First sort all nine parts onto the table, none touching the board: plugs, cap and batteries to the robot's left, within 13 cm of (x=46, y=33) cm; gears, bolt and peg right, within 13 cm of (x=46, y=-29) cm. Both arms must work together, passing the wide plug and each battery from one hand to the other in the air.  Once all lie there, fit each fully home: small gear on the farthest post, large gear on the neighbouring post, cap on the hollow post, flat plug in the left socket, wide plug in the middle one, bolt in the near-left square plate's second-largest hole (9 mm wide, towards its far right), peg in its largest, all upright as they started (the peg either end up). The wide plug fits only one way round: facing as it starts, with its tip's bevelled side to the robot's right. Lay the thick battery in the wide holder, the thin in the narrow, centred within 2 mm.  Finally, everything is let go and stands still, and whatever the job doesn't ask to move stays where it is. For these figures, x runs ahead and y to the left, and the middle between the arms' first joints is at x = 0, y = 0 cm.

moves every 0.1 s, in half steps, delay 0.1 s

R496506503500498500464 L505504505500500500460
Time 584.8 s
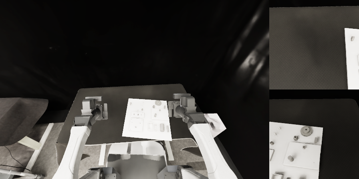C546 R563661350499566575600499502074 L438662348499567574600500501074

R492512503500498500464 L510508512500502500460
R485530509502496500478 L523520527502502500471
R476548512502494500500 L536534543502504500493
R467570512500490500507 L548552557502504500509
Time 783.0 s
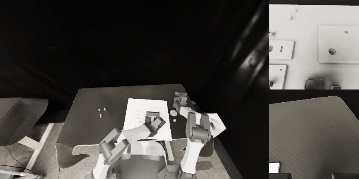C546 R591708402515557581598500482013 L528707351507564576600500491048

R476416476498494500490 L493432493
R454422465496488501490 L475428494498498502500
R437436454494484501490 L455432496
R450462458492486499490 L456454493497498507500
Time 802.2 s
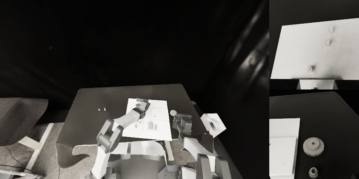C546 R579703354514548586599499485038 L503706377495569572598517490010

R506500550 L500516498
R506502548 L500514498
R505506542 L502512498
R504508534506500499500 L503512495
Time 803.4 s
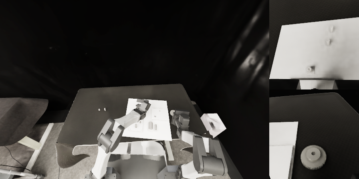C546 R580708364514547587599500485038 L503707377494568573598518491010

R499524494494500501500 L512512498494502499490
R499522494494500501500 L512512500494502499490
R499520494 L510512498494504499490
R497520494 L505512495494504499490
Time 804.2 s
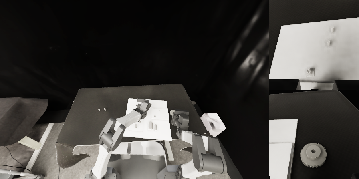C546 R580710364514549586599499485038 L503708379492568573598520492010

R499512496 L503504504495504497490
R499506496 L505504503495504497490
R499504496 L506504501495506497490
R499502496 L506504501495506497490
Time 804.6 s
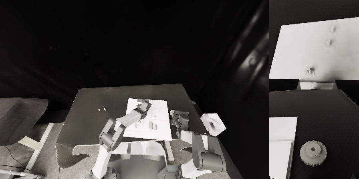C546 R580711363514550586599499485038 L503708379492568573598520492010

R499502496 L506504501495506497490
L506504501497506496490
L506502501497506496490
L506502501497504494490
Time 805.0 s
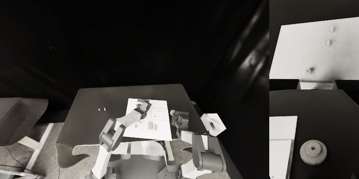C546 R580711363514550585599499485038 L503708379492568573598520492010

L506504501497504494490
L506502501497502494490
L506502501
L506502501
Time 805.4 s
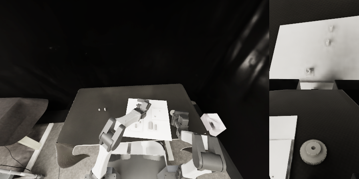C546 R580711363514550585599499485038 L503708379493569572598520490010

L506502501
L506502501
L506502501
R500498500500500500484 L502502498505502493490
R500500500500500500484 L497502494510502486490
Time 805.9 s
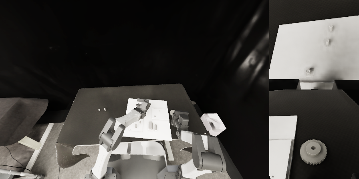C546 R580711363514550585599499485032 L503708379494570572598519490010

R500500500500500500495 L497502492510502486490
R500500500500500500496 L497502494511502484490
R500500500500500500491 L497502494511502484490
R500500500500500500487 L495502493515502481490
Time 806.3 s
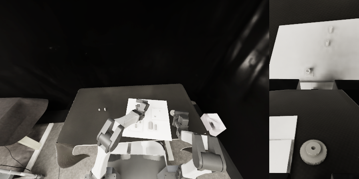C546 R580711363514550585599499485014 L503709378499566575599513490010

R500500500500500500487 L495502493515502481490
R500500500500500500488 L495500493515502479490
R500500500500500500489 L495500493515500479490
R500500500500500500489 L495502493509500484490
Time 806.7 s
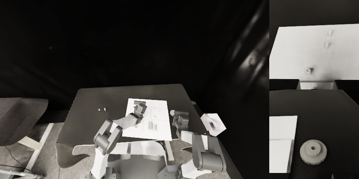C546 R580711363514550585599499485013 L503709378505560580599506490010

L495504493507498491490
L495504493503498493490
L495504493
L495504493
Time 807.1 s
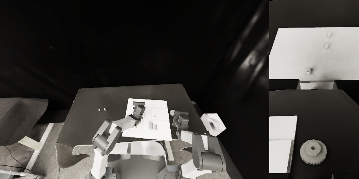C546 R580711363514550585599499485013 L503709378507558581599503489010

L495504493
L495504493
L495504493
L495502493
L495504493
L495504493
L495504493
L495502493
L495502493
L495504493
R500496500 L500494498499498496517
R500492500 L505486503499498496517
R500480500 L505480503499498496517
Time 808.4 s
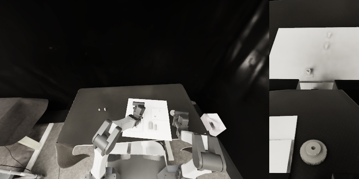C546 R580711363514550585599499485013 L504710378510558581599500487029

R500468500 L495470505504494501500
R500452500 L487464504505492503500
R501440504 L487462504505492503500
R492432514 L487450504505492503500
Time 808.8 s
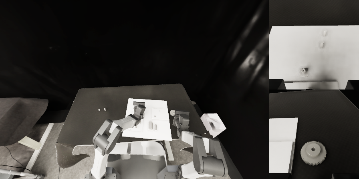C546 R580707362514550586599499485013 L505710378511559580599499486028

R483428519500496500490 L487440504507492503500
R464436528498492500490 L478426504507490503500
R447446533498490500490 L472412505508490501500
R434458542498488500490 L456402505508488501500
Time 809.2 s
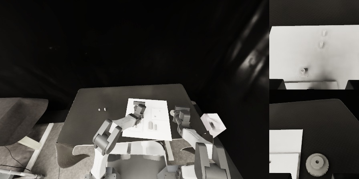C546 R577697366511547587599500488013 L505709378511561579599500486028

R433470546498488500490 L440394506510488500500
R443482546496492501490 L430396508511486502500
R443496548496494501490 L416410506509484505500
R441502549496494501490 L407426502507484507500
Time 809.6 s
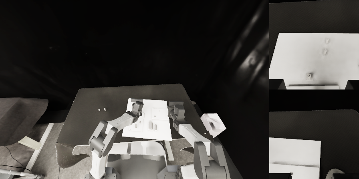C546 R564691374501545589600499499013 L500700380512559580599496488028

R436498553498492500490 L398438497506486509500
R456496542 L415452490504488511500
R455492546500496502490 L406462486502488514500
R450494551502496502490 L398468483500488514500
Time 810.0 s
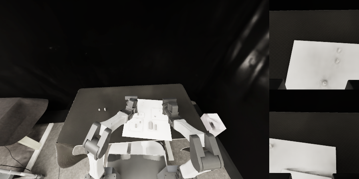C546 R556691380495545589600499506013 L492695382510557581599494492028

R435494562502492502490 L381468482500486514500
R449496547 L398466485502486514500
R450494549504496501490 L400464485504488513500
R446492554505494503490 L402468482502490514500
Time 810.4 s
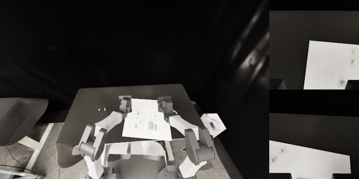C546 R547692386490545589599499512013 L480694383506558581600495496028

R432494566507492503490 L389472480502490514500
R448492551507494503490 L404470486504488513500
R448494550507494503490 L404470486504488513500
R446492554507492503490 L407470488506490511500
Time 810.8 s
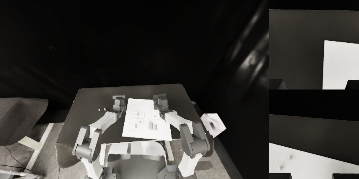C546 R539693393485544588598499518013 L468695383503559580600496499028

R432492566509490505490 L394470486506490511500
R444494550507492503490 L409468487508488511500
R445498546507490503490 L409468491510488512500
R443500548507490503490 L412470493510490512500
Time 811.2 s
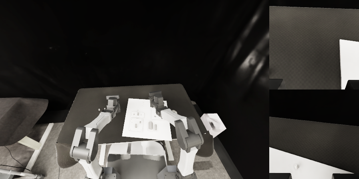C546 R531693399481543588598499522013 L456696383500561579600496503028

R438500555509488503490 L408472493510490512500
R436504552507486505490 L394478496510488512500
R437506545507486503490 L392484496510488512500
R448504539507488503490 L412486495510490512500
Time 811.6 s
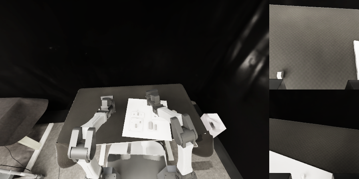C546 R523695406476541588596500526013 L443698383498561579600495506028

R455506534507490503490 L424494495508492513500
R462508529507492503490 L434502495506492513500
R466508526506492501490 L440508494504492513500
R471508523506492501490 L442516492502490514500
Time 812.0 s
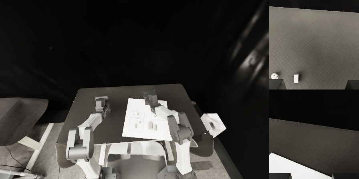C546 R520697409474541588596500529013 L435698384497558581600495507028

R475508520506494501490 L447520489500490514500
R477506518506494501490 L453516488500492512500
R479502518506494501490 L458510489502492512500
R478504516506494501490 L462504490502492512500
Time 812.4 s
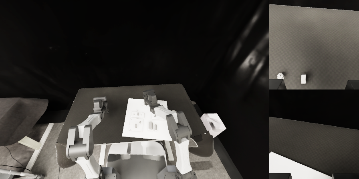C546 R519699409473541587596500529013 L431701384496558581600495508028

R480508516506496501490 L461506488500490514500
R480510516506496501490 L465504488500490514500
R482514513506496501490 L467504485500490512500
R482516511504496499490 L467502485500490512500
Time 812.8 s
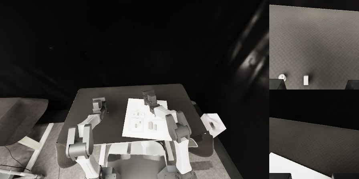C546 R518700410473539588596500530013 L430702385496557582600495508028

R483516509 L469500485498490513500
R485518507 L469500485498490513500
R485516507 L471500485498490513500
R487516506 L471500487498490513500
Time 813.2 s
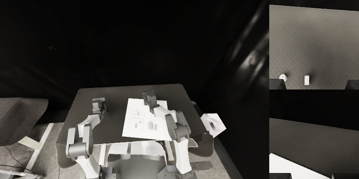C546 R518700411472538588595500530013 L429703384496558582600496508028

R487516506 L476494490500490510500
R487516506 L481488497503492508500
R487516506 L487486498503494506500
R489514504 L492484499505496503500
